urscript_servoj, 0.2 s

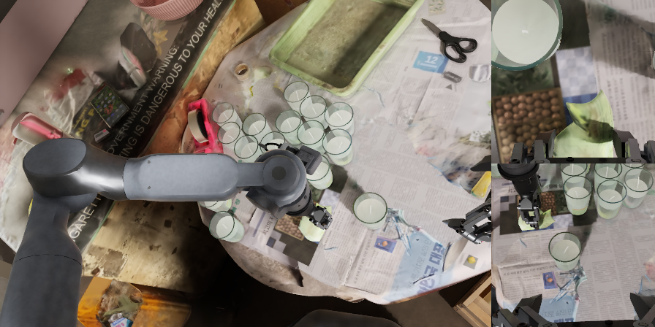R joints -55 -27 16 124 71 -29 -44, 348 -252 284, 23 43 -87, 89 -46 0, 90. L joints 160 66 -100 -100 -150 33 -65, 370 14 29, 1 -1 -100, -46 -89 0, 57. Camera 160 -177 851, 37 40 -84, 13 -91 -38
servoj([-0.9536, -0.4657, 0.2784, 2.1557, 1.2447, -0.5040, -0.7759]) # right
rq_move(1) # right
servoj([2.8012, 1.1462, -1.7500, -1.7506, -2.6195, 0.5835, -1.1383]) # left
rq_move(94) # left

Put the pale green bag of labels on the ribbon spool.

servoj([2.6520, 1.0975, -1.6843, -1.8620, -2.6303, 0.6085, -1.0720]) # left
rq_move(211) # left
